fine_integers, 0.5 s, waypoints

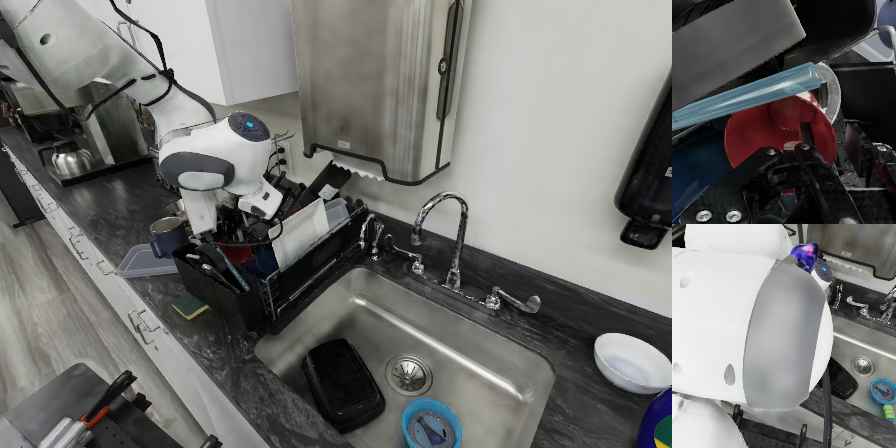R 512 103 175, 11 50 -86, 45 75 49, 30. Camera 77 -478 605, 73 46 -51, 51 -86 -4
51181,10295,17508,-7346,-29182,-8273,2969

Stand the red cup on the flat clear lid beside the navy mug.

51194,10118,17595,-7360,-29178,-8294,2958
